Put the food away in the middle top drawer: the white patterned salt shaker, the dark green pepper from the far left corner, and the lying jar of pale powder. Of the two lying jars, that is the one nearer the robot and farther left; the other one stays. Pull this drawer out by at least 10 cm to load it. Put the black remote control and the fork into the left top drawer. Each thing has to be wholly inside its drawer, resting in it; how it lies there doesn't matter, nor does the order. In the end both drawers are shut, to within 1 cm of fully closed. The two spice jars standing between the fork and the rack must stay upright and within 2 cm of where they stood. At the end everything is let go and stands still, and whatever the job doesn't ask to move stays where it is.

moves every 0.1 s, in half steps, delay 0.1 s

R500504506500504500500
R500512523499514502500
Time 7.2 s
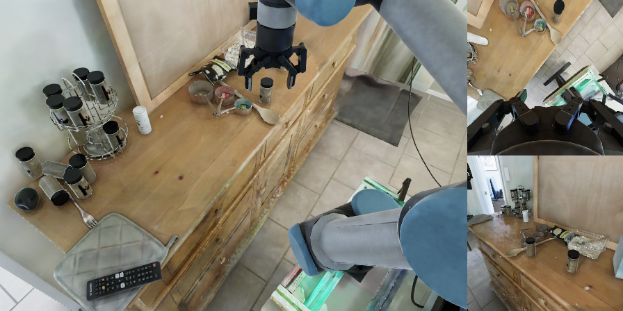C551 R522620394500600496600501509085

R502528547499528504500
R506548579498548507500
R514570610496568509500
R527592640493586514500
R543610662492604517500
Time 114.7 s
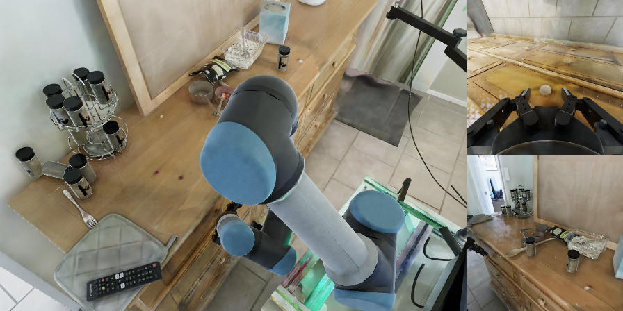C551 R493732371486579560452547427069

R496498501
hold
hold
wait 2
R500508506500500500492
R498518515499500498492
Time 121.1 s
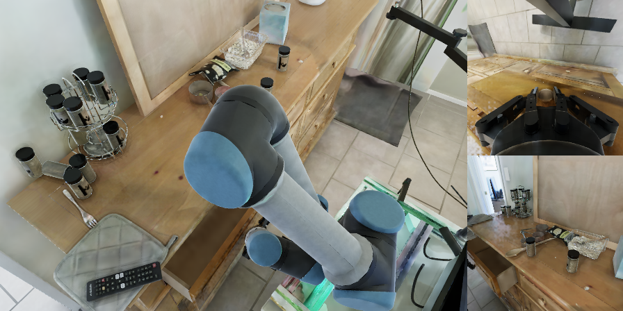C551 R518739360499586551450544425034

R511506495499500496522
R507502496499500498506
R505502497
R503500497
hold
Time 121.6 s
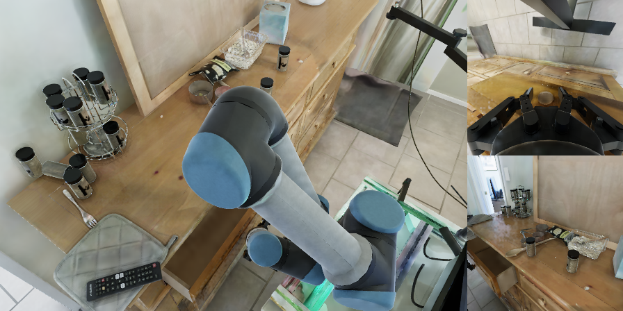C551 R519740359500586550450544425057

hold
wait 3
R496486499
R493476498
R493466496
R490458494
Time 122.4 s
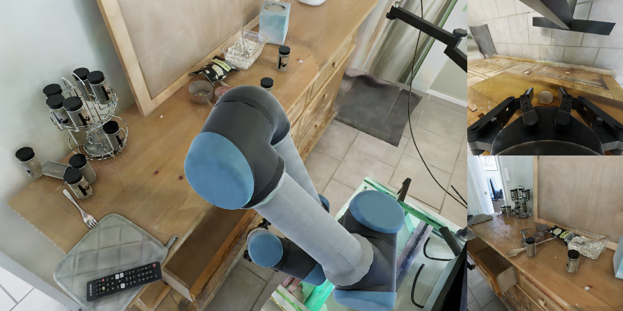C551 R519738358500586550450544425056

R492458494
R492456494499500498500
R492456492
R492454492
R490452492
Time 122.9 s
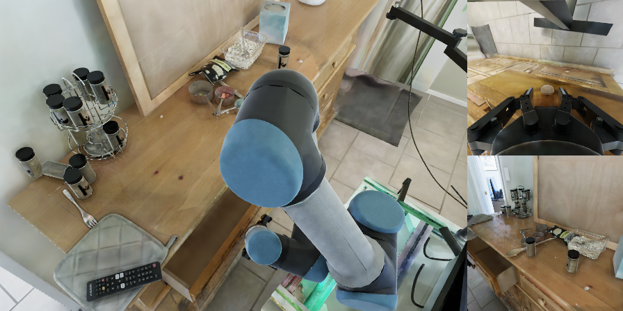C551 R518733357500586550450544425056

R490456492
R488456495498502501500
R488454493
R488452493
R486452493
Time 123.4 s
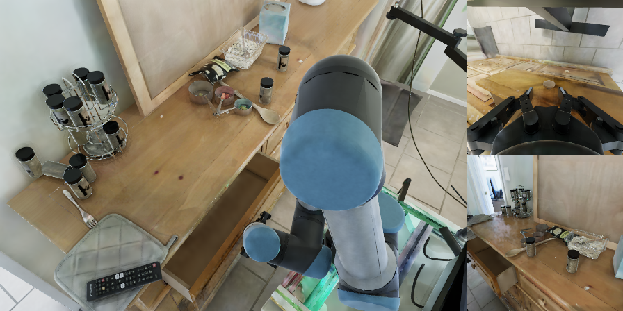C551 R517726356501587550450544425056

R488456493
R488454493
R488454493
R486452493
R486450493498500499500
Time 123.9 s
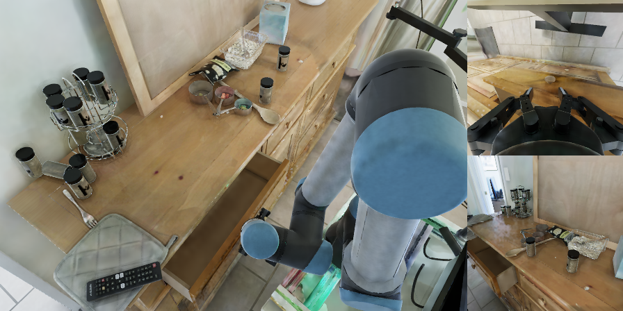C551 R516719355501587549450543425056

R486454495
R482456496
R479458499
R474458503
R472458503
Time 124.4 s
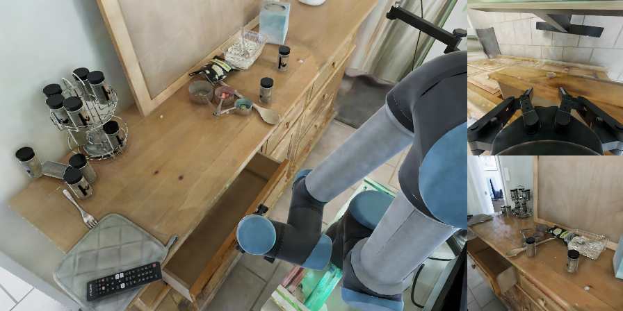C551 R513713354502587549451543425056

R467466509499500502500
R462474514
R458482519497500503500
R463488518
R464492520
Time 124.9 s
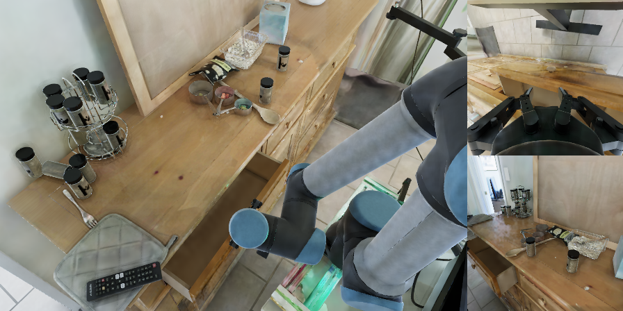C551 R509709356501588548450542424056

R462496522
R461498525496502501500
R466498521
R466502521
R464506522
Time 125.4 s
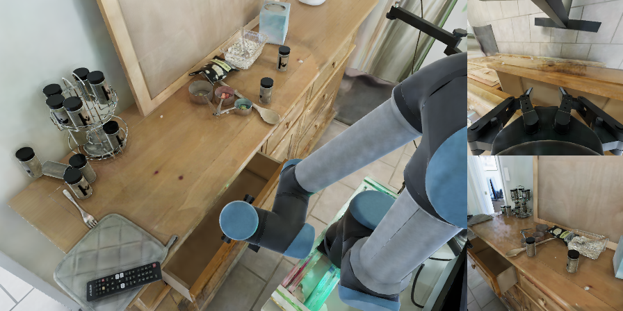C551 R504708359501588547450541424056

R462510522
R468522521
R474530517498500501500
R479538514
R484530510
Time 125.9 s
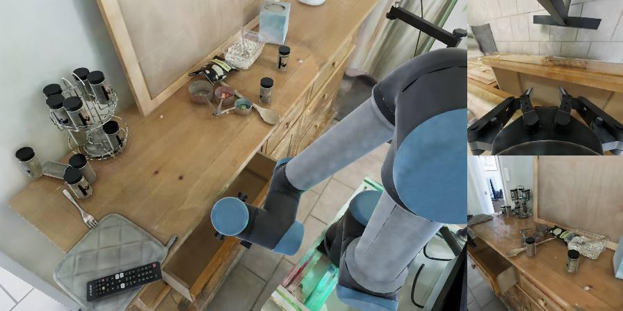C551 R500711361501589546450540424056

R489534507
R491536506
R493540506
R495534505
R508524498
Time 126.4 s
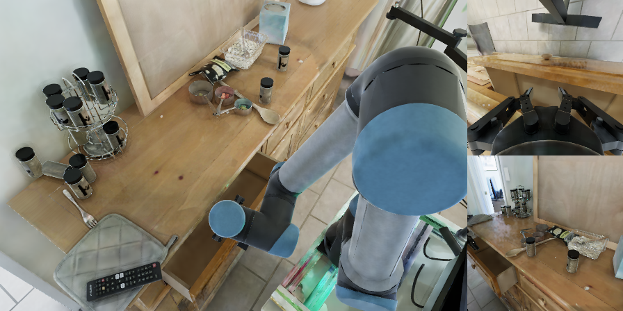C551 R498716362501589546449540423056

R520514489
R528508482498502499500
R536504478
R539502475
R540500473
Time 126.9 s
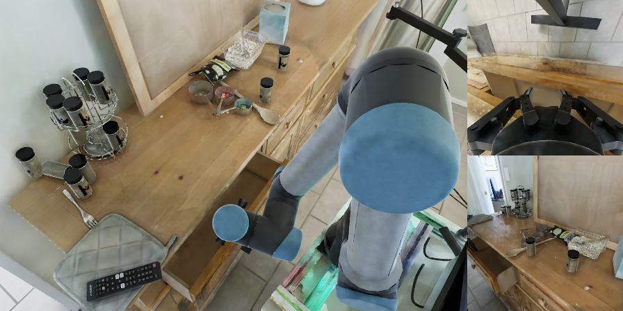C551 R501719360501589545449540424056

R535500476
R535500476498500499500
R535500476
R538500473496500499500
R540500473
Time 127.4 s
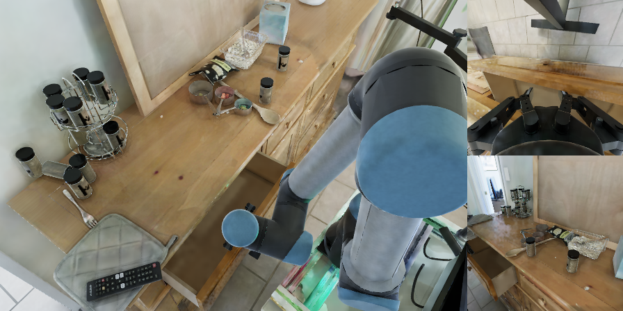C551 R507719356502590544449539423056

R542500472
R542500470498502499500
R535500476
R535500476
R535500476497500497500
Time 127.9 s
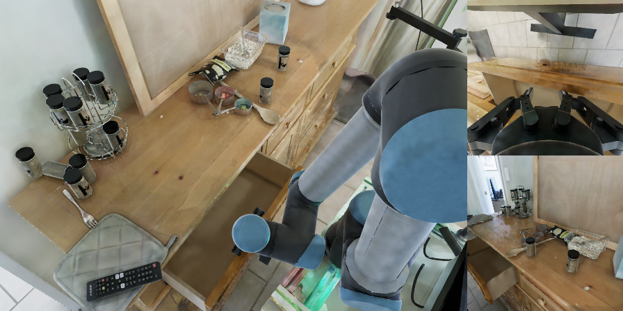C551 R513719352502590543449538423056

R538500473
R540500473
R542500470498500499500
R542500472498502499500
R535500476
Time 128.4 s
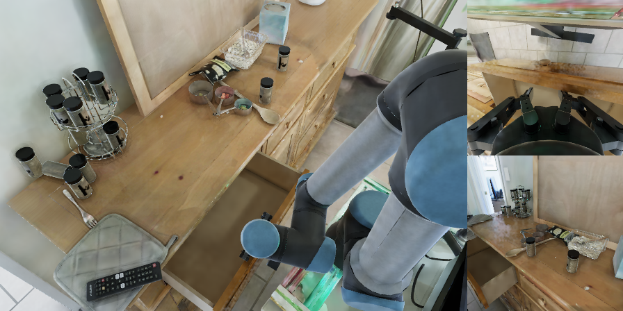C551 R518719348503590543449538423056

R525502483
R516502490
R506490492498500499509
R500478492498500499509
R496466491498500499509
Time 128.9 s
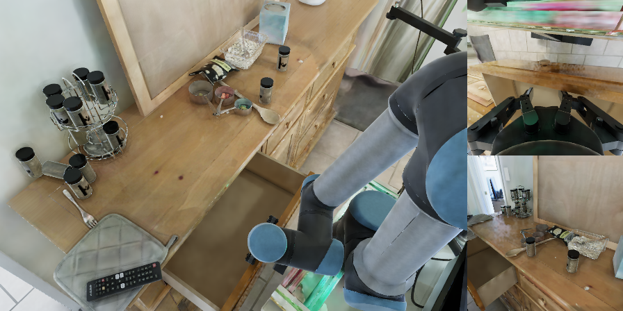C551 R521718346504591542449538423056

R492458492500500500509
R489454490
R487450491
R487450491
R488450493
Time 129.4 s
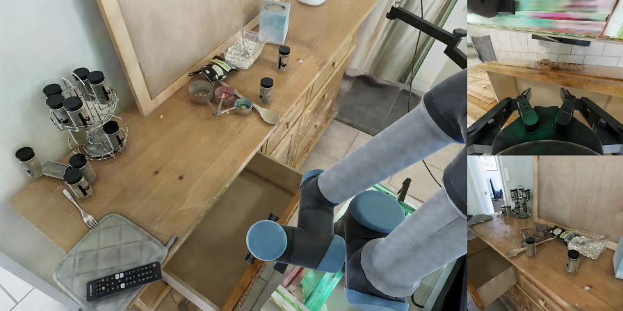C551 R520712345504591542449538423065

R490460494
R491472496
R494482500
R494490500
R496494501
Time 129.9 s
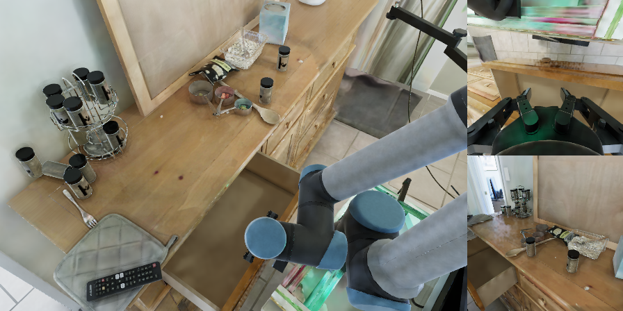C551 R520708344504591542449538423065

R496494501
R496496501
R498496501
hold
hold
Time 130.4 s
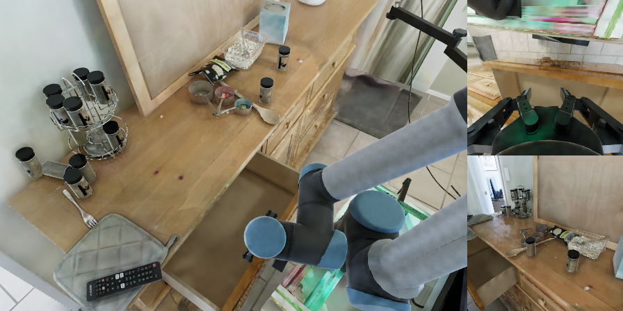C551 R519707344504591542449538423065

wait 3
R480494493494498502500
R427468474483496507500
R358426446466494513500
R298376417453490519500
R327388426459492517500
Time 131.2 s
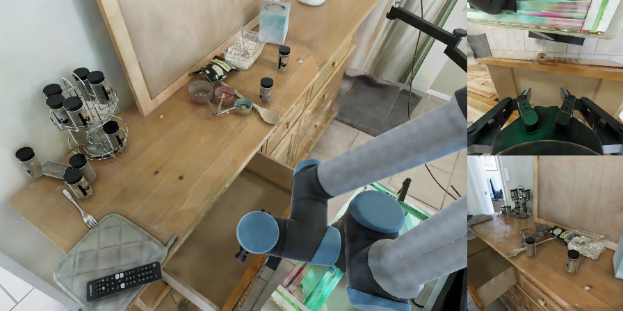C551 R508702341500594534449529419065

R314356408453488519500
R330344404453488519500
R357356414459488517500
R398390436470492512500
R439430458481494507500
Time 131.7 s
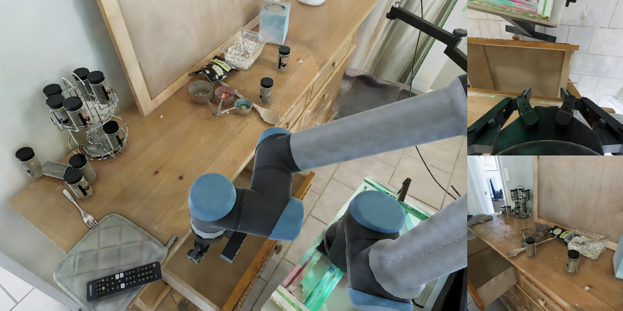C551 R484683329490599513451507413065

R469462477490496503500
R484484488
R494494493
R497498497
hold
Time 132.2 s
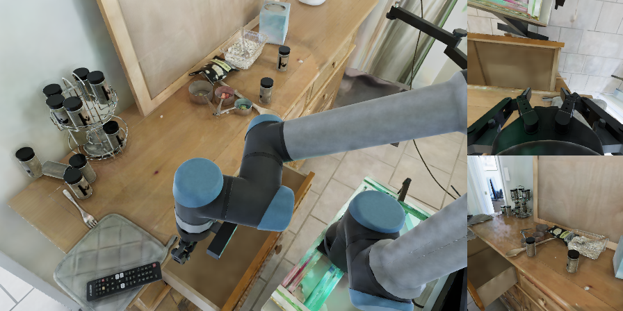C551 R479676325488599507453501412065

hold
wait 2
R491500498500496500500
R466498490501482498500
R432494477500462494500
R391494463499440488500
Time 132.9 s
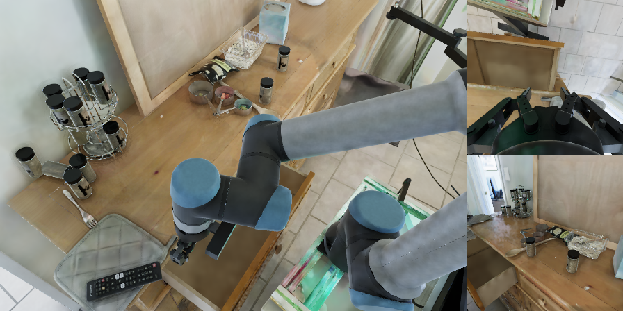C551 R477676324488599507456501410065

R358498446500422484500
R333508432499408482500
R324520420497402482500
R331532416497404482500
R352538419496414485500
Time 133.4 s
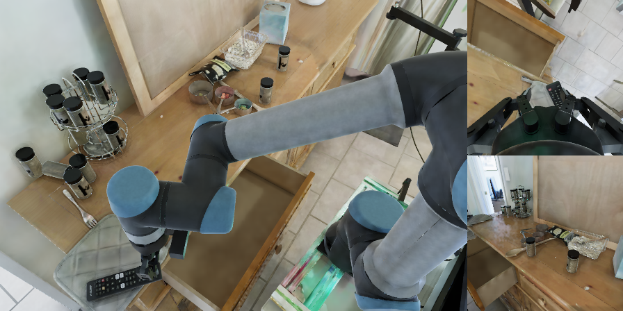C551 R454677315495600502500502400065

R388534434497432488500
R426526455498456492500
R458516474499474496500
R478508487499486498500
R490504494499494498500
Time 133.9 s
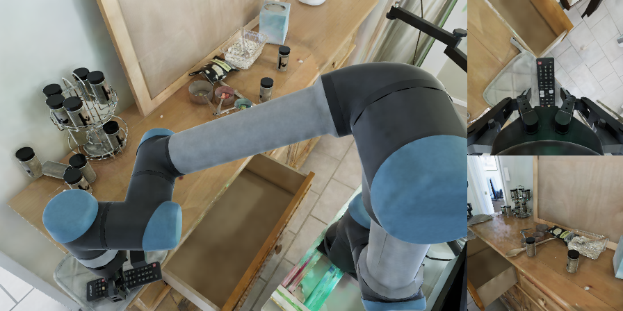C551 R440681307500600500527500404065

R495502497
hold
hold
hold
hold
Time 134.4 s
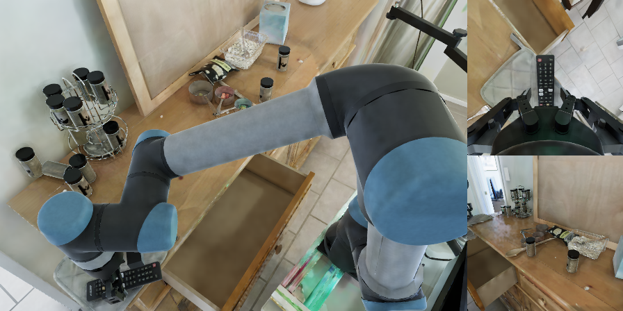C551 R439681307501600500529500404065

hold
R502508499
R500518500501498502500
R500528500
R502536499
R502538499
R502536501
R502528501
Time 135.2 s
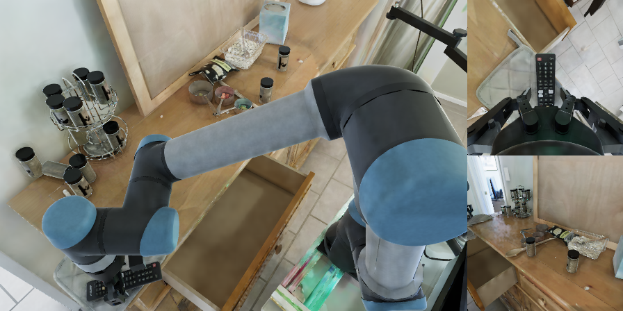C551 R439685307500600500529500404065

R502520501
R502512501499500498460
R504508501499500498460
R502506501499500498460
R502502501
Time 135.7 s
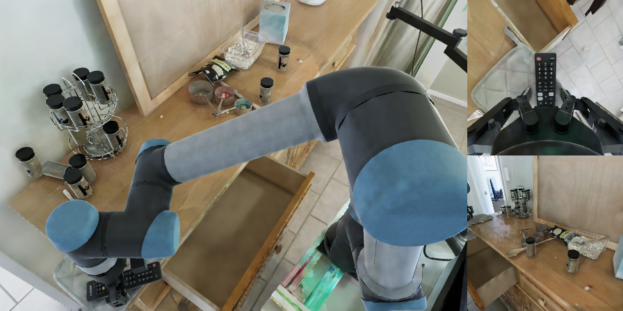C551 R439687307500600500530500404054

R502500501500500500460
R501500502500500500460
R501498502500500500460
R501498502500500500460
hold
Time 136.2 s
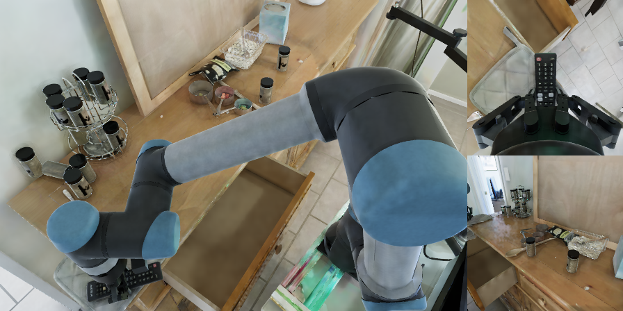C551 R440688307501600500530500405040

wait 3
R499486498
R499474498
R498462499
R498454499
R496448499
R496448499
R496460499
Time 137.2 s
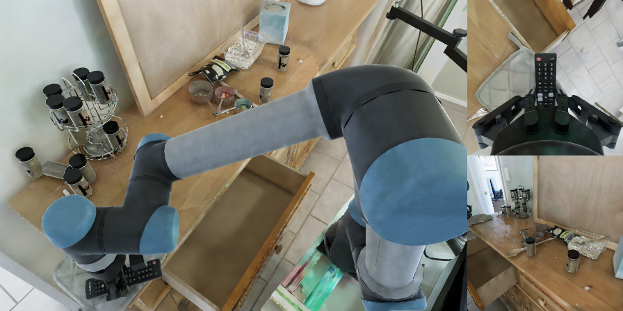C551 R440683307501600500530500405040

R496470499
R496480499
R496488499
R496492499
R496492499
